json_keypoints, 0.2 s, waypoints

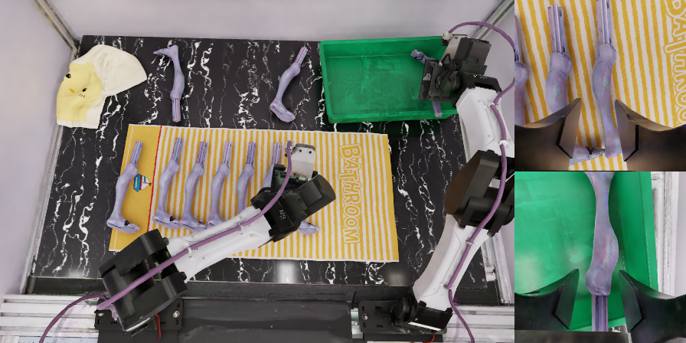R 570 -438 56, 59 -18 -79, -12 -98 13, 53. L 289 -49 69, 67 -17 -72, -18 -98 6, 46. Camera 63 40 911, 31 0 -95, 1 -100 1
{"right": {"points": [499.1, -416.7, 150.8, 574.2, -402.4, 51.4, 565.4, -474.3, 61.2]}, "left": {"points": [208.3, -28.4, 156.0, 282.6, -80.9, 71.1, 294.6, -16.5, 67.2]}}

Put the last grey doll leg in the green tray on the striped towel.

{"right": {"points": [499.9, -414.9, 142.7, 574.6, -402.9, 42.8, 565.3, -473.8, 53.6]}, "left": {"points": [207.8, -30.0, 162.9, 283.7, -83.8, 80.3, 295.4, -19.5, 75.2]}}
